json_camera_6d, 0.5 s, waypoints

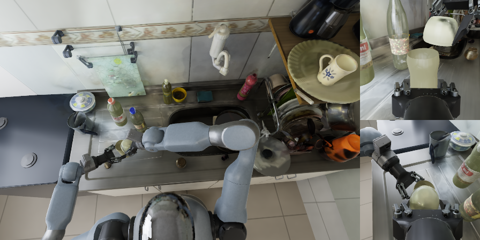R -281 141 994, -59 21 78, 23 -88 41, 73. L -318 172 1092, 75 -29 60, 57 74 -36, 65. Camera 1266, -1 -43 -90
{"right": {"position": [-0.281, 0.141, 0.994], "rotation": [-0.775, -0.423, -0.470, 0.230, -0.881, 0.413], "gripper": 0.073}, "left": {"position": [-0.318, 0.172, 1.092], "rotation": [0.341, -0.605, -0.719, 0.566, 0.743, -0.357], "gripper": 0.065}}

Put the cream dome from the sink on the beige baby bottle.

{"right": {"position": [-0.329, 0.134, 1.010], "rotation": [-0.771, -0.426, -0.473, 0.233, -0.880, 0.413], "gripper": 0.058}, "left": {"position": [-0.318, 0.173, 1.092], "rotation": [0.340, -0.606, -0.719, 0.567, 0.742, -0.357], "gripper": 0.050}}
